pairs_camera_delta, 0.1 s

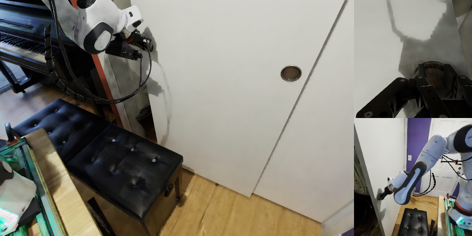R -135 -313 878, 36 8 93, -88 -31 37, 32. Camera 548, -5 -71 -70

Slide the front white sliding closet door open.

position x=-51 y=-47 z=+21 rotation rx=+4.4 ry=-3.1 rz=+2.8 grip=+1
